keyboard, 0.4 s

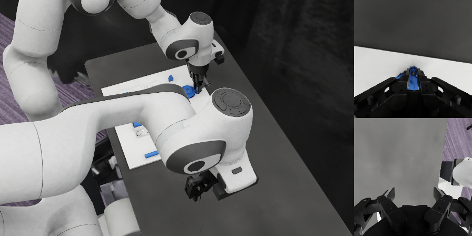R 85 833 400, -2 100 -3, -90 -3 -42, 82. L 77 1100 963, 1 100 1, 50 0 -87, 14. Camera 1140, 0 80 59, 100 0 0

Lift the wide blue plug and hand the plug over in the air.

R> d1 f37 w62 k1 q15 l4 x49 L> r6 z21
